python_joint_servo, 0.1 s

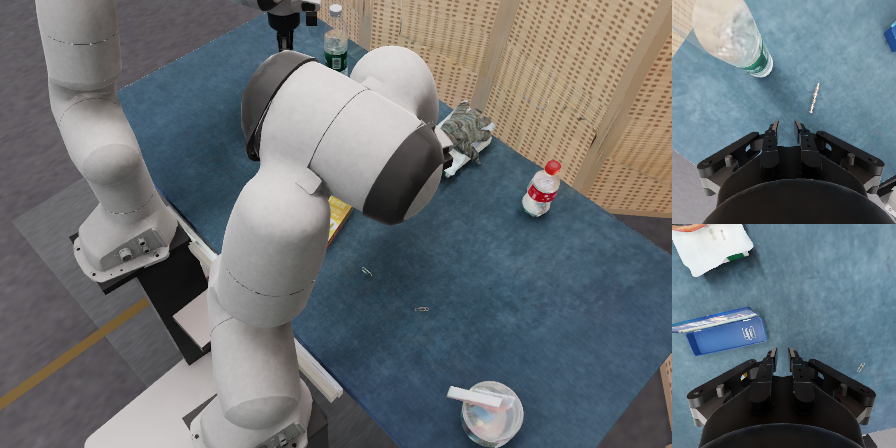R joints -27 14 44 -143 -24 153 3, 452 -91 86, 5 -1 -100, -18 -98 0, 18. L joints -9 13 26 -130 -9 141 16, 509 404 126, -1 0 -100, -61 -80 1, 25. Camera -108 -572 1064, 35 45 -82, 78 -62 0
right.servo_j([-0.470, 0.244, 0.764, -2.489, -0.424, 2.675, 0.048])
right.gripper.move(0.018)
left.servo_j([-0.152, 0.235, 0.449, -2.270, -0.165, 2.466, 0.276])
left.gripper.move(0.025)

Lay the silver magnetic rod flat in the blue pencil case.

right.servo_j([-0.617, 0.103, 0.833, -2.639, -0.207, 2.730, -0.092])
right.gripper.move(0.023)
left.servo_j([-0.196, 0.224, 0.399, -2.382, -0.157, 2.580, 0.294])
left.gripper.move(0.027)
